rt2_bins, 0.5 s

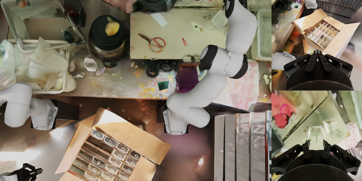R 621 -730 332, -14 12 -98, -64 -77 -1, 51. L -360 335 301, 13 -50 -85, -97 -26 0, 1. Camera -89 -187 1456, 17 1 -99, 4 -100 0

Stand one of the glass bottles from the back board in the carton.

0 128 128 116 127 128 127 128 128 128 128 128 128 128 254
